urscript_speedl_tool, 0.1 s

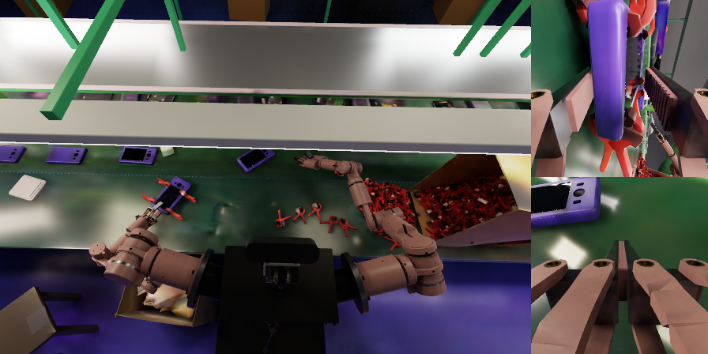R 173 1176 756, -52 65 55, 80 14 59, 0. L -526 1208 485, 44 32 84, 14 -95 29, 43. Camera 1253, 0 88 48, 100 0 0

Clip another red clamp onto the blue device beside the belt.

speedl(in_tool([0.000, 0.000, 0.000, 0.00, 0.00, 0.00]), a=5) # right
rq_move(255) # right
speedl(in_tool([0.002, -0.020, 0.009, 0.24, 0.00, 0.00]), a=5) # left
rq_move(115) # left
